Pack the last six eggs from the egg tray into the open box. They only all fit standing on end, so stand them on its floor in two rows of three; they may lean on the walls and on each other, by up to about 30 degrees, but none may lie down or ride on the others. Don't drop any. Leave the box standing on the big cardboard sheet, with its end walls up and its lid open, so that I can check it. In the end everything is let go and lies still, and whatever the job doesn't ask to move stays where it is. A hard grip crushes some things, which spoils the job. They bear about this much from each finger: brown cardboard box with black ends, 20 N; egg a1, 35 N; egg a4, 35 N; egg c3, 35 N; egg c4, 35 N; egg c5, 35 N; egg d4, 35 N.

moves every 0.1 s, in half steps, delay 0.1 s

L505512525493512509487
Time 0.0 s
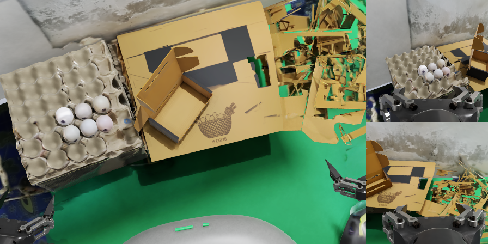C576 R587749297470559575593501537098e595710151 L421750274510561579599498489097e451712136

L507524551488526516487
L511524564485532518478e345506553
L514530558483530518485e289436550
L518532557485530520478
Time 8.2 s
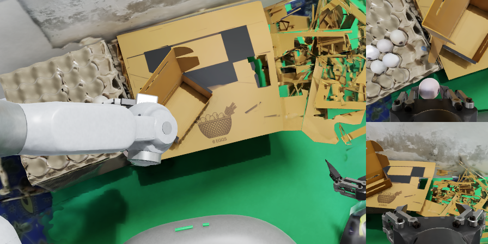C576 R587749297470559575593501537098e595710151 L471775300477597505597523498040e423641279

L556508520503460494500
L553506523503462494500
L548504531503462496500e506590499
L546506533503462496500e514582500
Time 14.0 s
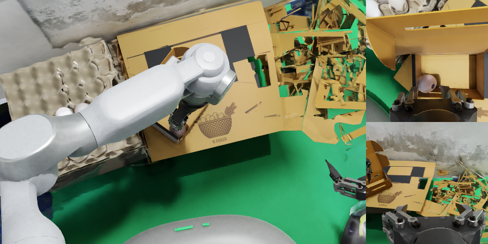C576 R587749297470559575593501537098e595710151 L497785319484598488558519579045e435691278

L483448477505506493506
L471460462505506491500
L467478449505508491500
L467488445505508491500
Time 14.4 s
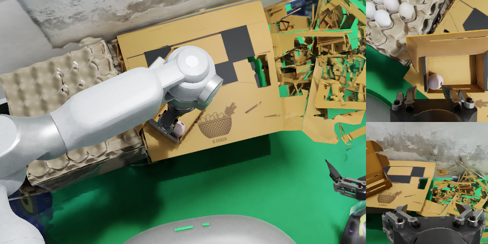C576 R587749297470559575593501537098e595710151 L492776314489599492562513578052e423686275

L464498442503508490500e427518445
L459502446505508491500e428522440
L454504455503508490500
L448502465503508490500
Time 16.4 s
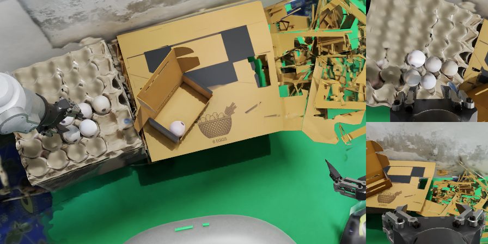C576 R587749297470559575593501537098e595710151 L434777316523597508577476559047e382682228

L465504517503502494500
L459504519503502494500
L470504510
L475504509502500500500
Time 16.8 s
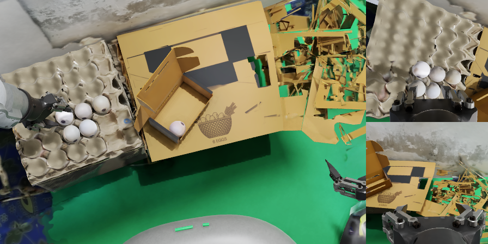C576 R587749297470559575593501537098e595710151 L427778320527596510577473558047e382683227

L479504509502502498500
L479504509
L481504507500500498500
L485502506
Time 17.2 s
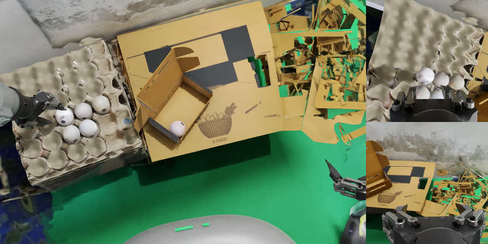C576 R587749297470559575593501537098e595710151 L424779321529595510577471556047e381682227

L485502506
L487502506502502498500
L483502504e491446519
L478504499
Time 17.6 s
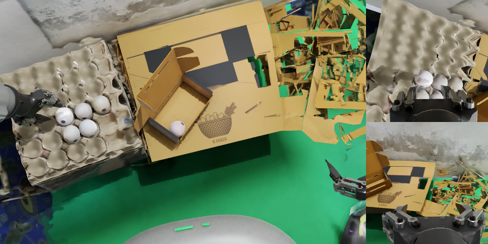C576 R587749297470559575593501537098e595710151 L423779323531595512577468555047e381678229

L490504499
L496500499
hold
hold
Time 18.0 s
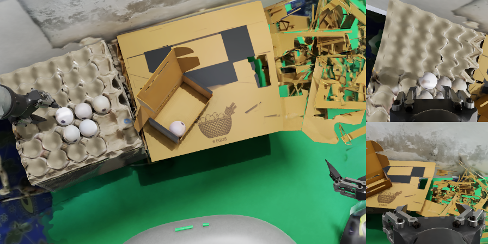C576 R587749297470559575593501537098e595710151 L421779322530595511577469555047e380673231

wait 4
L502510500504510503500
L506518499507520505500
L503524492507522509500
L505524491507522509500
L512526498504514503500
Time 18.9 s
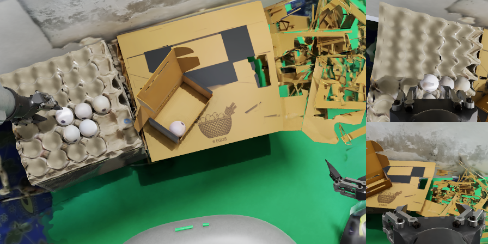C576 R587749297470559575593501537098e595710151 L421783323527595513585470543047e381667234

L514526502
L507530505
L506530503e509498521
L504524501e509492521
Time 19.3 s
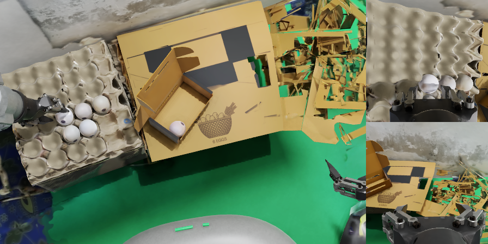C576 R587749297470559575593501537098e595710151 L424788323528595513587470539047e382668238

L502516502
L501514504
L504514503
L502512500
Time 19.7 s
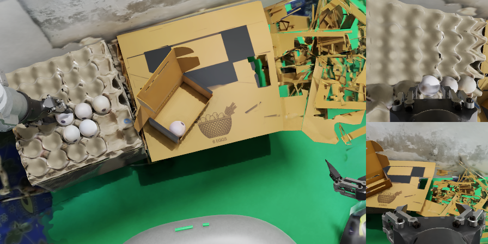C576 R587749297470559575593501537098e595710151 L425791324528595513587470539047e383667241

L502512500
L502512502e508490517
L502514500e508488517
L500508502500500502494
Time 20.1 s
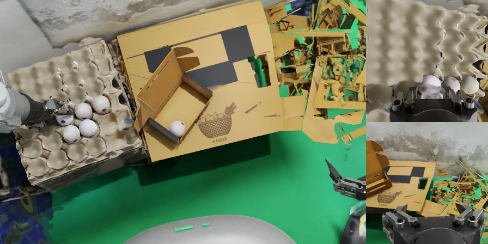C576 R587749297470559575593501537098e595710151 L425794323528595512587470539047e384667242

L502504502500500502494
L502502502500500500488
L500500502502500500488
L500500502502500500494
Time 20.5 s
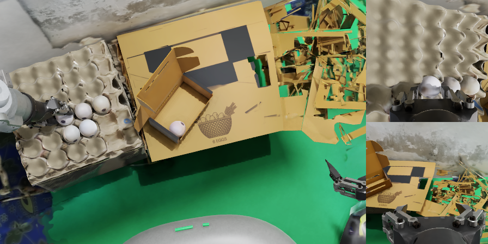C576 R587749297470559575593501537098e595710151 L426794324527595512587470539044e385667244

L500502502500500500494
L500502502500500500494
L500500502500500500504
hold
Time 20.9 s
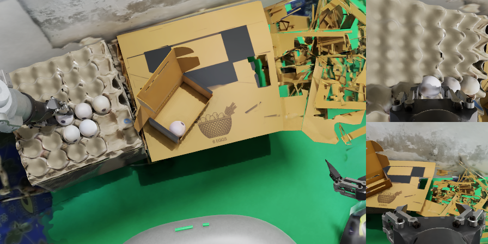C576 R587749297470559575593501537098e595710151 L426794324527595512587470539043e385666243

hold
L500486502
L500470502
L502448500
L505436497
L506428499502496500500
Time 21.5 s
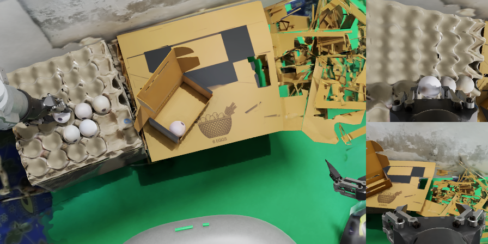C576 R587749297470559575593501537098e595710151 L425787324527596512587471540043e383664241

L508428497502492502500
L532448484502492502500
L558466474502494500500
L572482459500494500500
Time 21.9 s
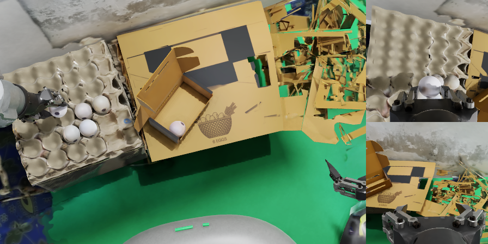C576 R587749297470559575593501537098e595710151 L429775322524596516584472546043e381659236

L570488461502492500500
L570492459502494500500
L569496457500494502500e496522487
L570498457500494500500e497530492
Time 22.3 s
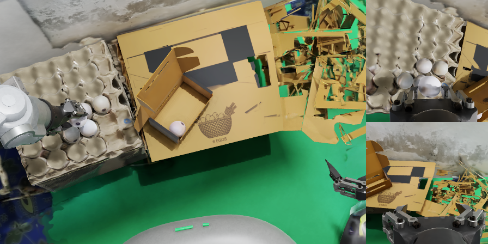C576 R587749297470559575593501537098e595710151 L440774316521596519582472551043e380659234

L572498459502492500500
L568498461502492502500
L572500457500494500500
L572502461500494500500e510536514
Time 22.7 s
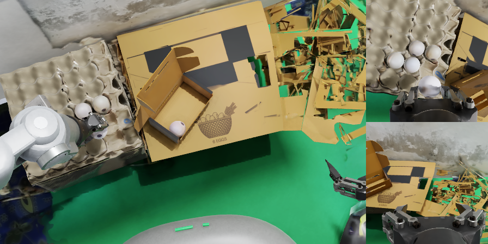C576 R587749297470559575593501537098e595710151 L453774310517596522578473557043e380664235

L573504466500494502500e514546518
L578502474500494500500
L577502480502494500500
L574504490502492502500
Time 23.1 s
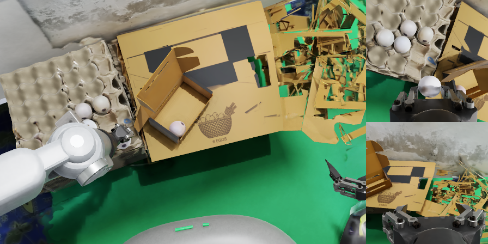C576 R587749297470559575593501537098e595710151 L466775305514596525574473562043e384671241

L575506496500494502500e539562542
L571504512500494500500e543570538
L568506519500490500500
L560504534502490502500
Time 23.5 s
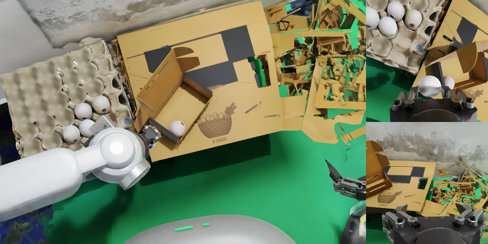C576 R587749297470559575593501537098e595710151 L483776307510596527569474567043e394683251

L557506538502492502500e557552540
L548508545502490502500e556558532
L551510543500490502500
L543506552502490502500
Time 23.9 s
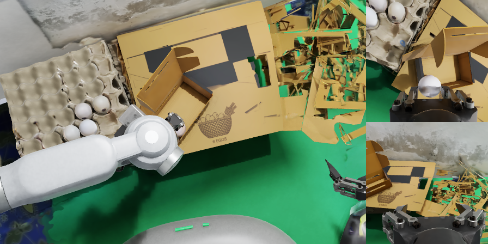C576 R587749297470559575593501537098e595710151 L493778314507596528566474571043e404690259

L541506556502490502500
L531504557502490502500e553528525
L526502548502492502500e546528518
L520506533500494502500
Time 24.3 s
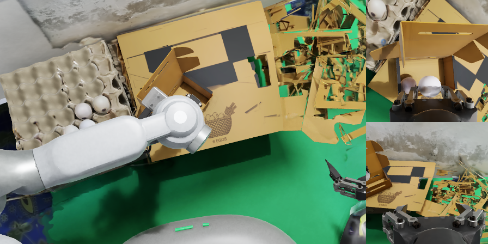C576 R587749297470559575593501537098e595710151 L501779326503595530560474575043e416695267

L512504518
L506502517500496502500
L507500519
L511498520
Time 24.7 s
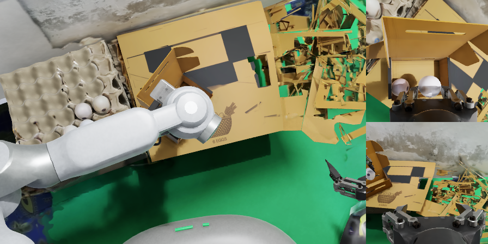C576 R587749297470559575593501537098e595710151 L504780330502595530559474577043e421696269

L506500517500498500500
L504500513
L507498511
L507498511500498500500
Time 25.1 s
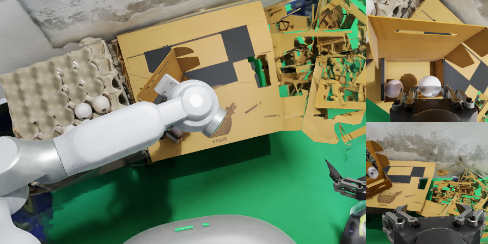C576 R587749297470559575593501537098e595710151 L505780332501595531558475578043e423696270

L509498511
L507498511
L503498506
L502496502
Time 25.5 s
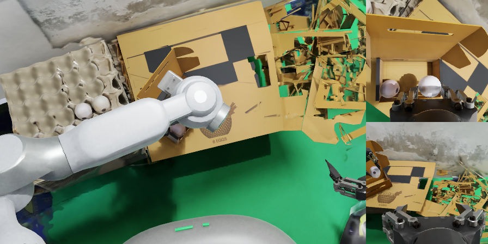C576 R587749297470559575593501537098e595710151 L506780334500595531557475578043e425697271

hold
hold
hold
hold
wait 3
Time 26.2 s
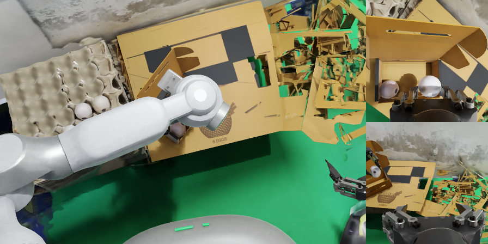C576 R587749297470559575593501537098e595710151 L506780335501595531557474578043e426697271

L504528501502498502500
L508550501
L503548494
L496538499
L501536504502500502500
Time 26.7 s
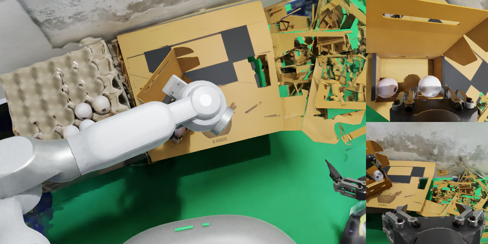C576 R587749297470559575593501537098e595710151 L508787335500595531557474578043e428700271

L502538500e518530488
L500532498e514528488
L498520498500498502500
L500514502
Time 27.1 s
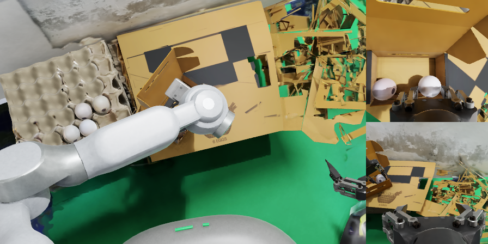C576 R587749297470559575593501537098e595710151 L508792335499595532557474578043e431704269

L502516500
L498518500
L498518498
L498516500e506520489
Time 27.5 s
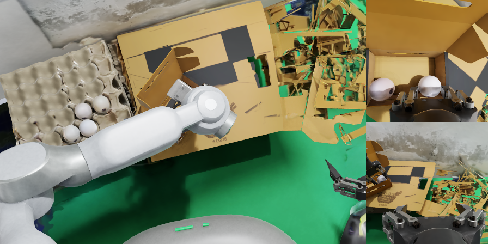C576 R587749297470559575593501537098e595710151 L509795336498595533557474578043e432705269

L498518498e506520487
L499514496498498500514
L498506500
hold
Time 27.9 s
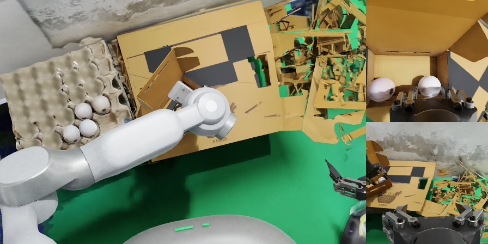C576 R587749297470559575593501537098e595710151 L509797336498595532557474578050e433707268

L498504500500500500493
L498504500500500500491
L498504498500500500493
L498504498
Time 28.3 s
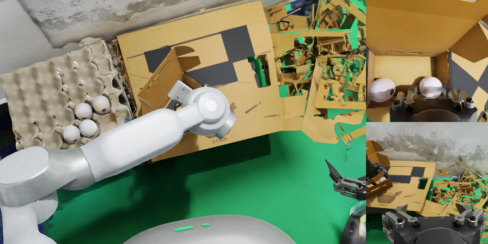C576 R587749297470559575593501537098e595710151 L509797336498595533557474578049e433707268

hold
hold
L498490498
L498478498
L500448500
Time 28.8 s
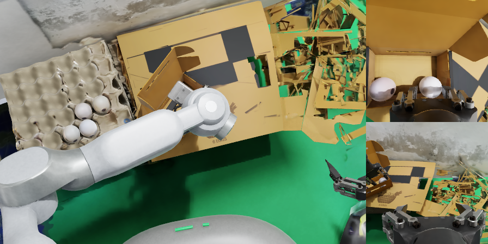C576 R587749297470559575593501537098e595710151 L509796335498595532557474578048e433707268

L501422506
L505416509504516501505
L503424505505530505505e470464510
L491444481503536505500
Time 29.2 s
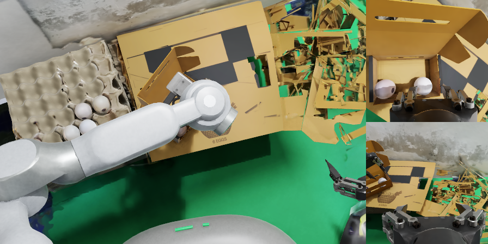C576 R587749297470559575593501537098e595710151 L509783335499594533563475574049e428701270

L483458459503536505500
L473474448505536505500
L476484442505538505500
L474494440503538505500e439466475
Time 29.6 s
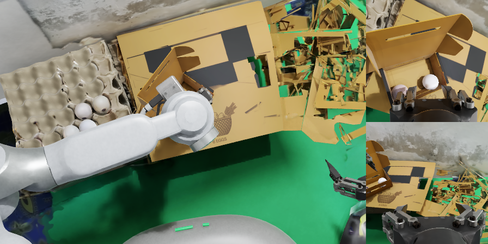C576 R587749297470559575593501537098e595710151 L504776327504594534581476554051e417696267

L476494442503538505500e443464474
L472498442503536505500
L470500441503536505500
L465500445503536505500
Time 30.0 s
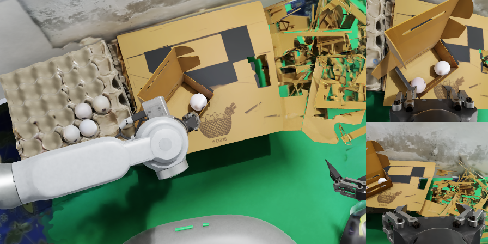C576 R587749297470559575593501537098e595710151 L498776316510593534593479530051e405690260

L461498448503536505500
L452500455503536506500
L449500463503536505500
L443498474503536505500e448472436
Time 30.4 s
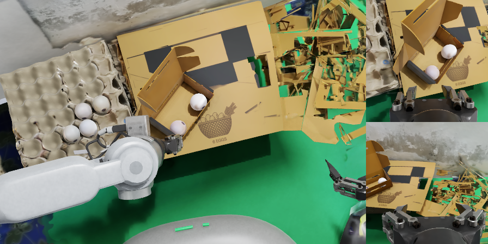C576 R587749297470559575593501537098e595710151 L489777306516593533598482503051e394684251

L438498479503534506500e452472435
L439498490503534505500
L436498495503536505500
L431500505503534506500
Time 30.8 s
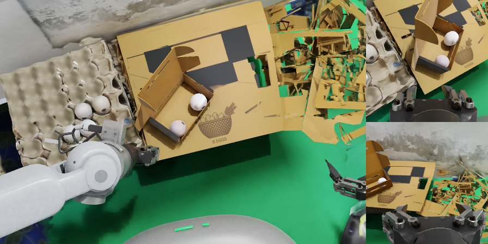C576 R587749297470559575593501537098e595710151 L475777303522593530595486472051e384676237

L430500509503532506500
L431500515503532505500
L431500517503532506500e486454482
L429500518503532506500e492444497
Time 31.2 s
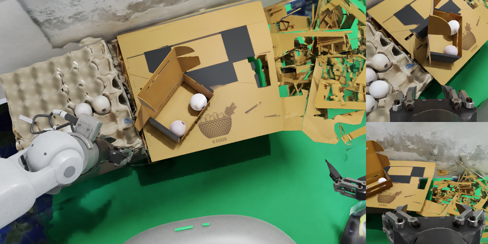C576 R587749297470559575593501537098e595710151 L464777304526593526586490450051e380670230

L429500518503534506500
L425506516503532506500
L429506516503532506500
L429506518503532506500
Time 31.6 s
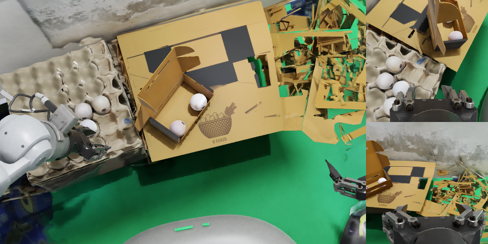C576 R587749297470559575593501537098e595710151 L451778307528594521570495429051e378662230

L431506521503532506500e504468513
L456504514501518504500e504472515
L462504511501516504500
L462506509502524502500
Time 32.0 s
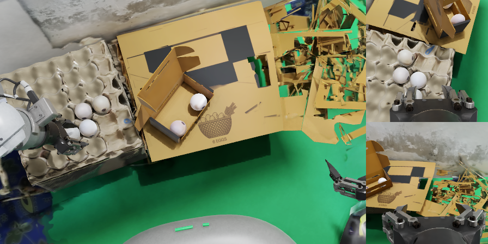C576 R587749297470559575593501537098e595710151 L440779310529594517555498417051e379658231

L456506512503520505500
L474504511502510502500
L485504506500510500500
L481504505502512502500
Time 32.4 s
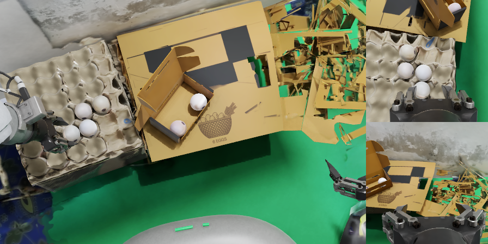C576 R587749297470559575593501537098e595710151 L434780311529595514543500410051e379656233

L477504507502510502500
L485502506502508502500
L487502506502506502500
L491500505500508500500
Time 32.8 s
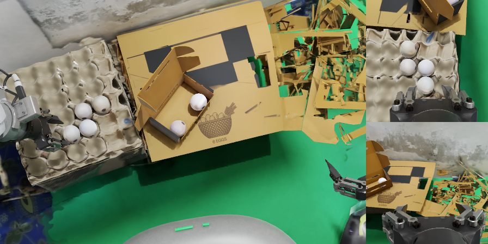C576 R587749297470559575593501537098e595710151 L430782312529595513538502407051e380656234

L489502505500508500500
L487502506502506502500
L490500503502506502500
hold
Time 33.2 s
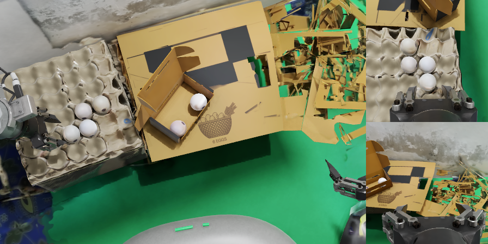C576 R587749297470559575593501537098e595710151 L428782312528595512534502406051e380656235

hold
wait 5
L506520503505500497500
L509538505509500493500
L504534499505498495500
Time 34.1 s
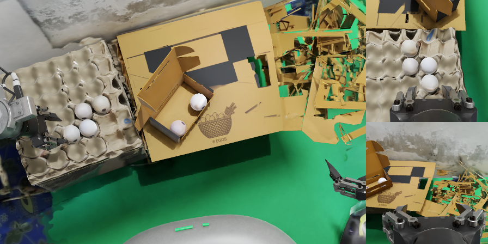C576 R587749297470559575593501537098e595710151 L428784313530594515532505405051e380657235

L504524501
L509522507
L510522503
L506518503
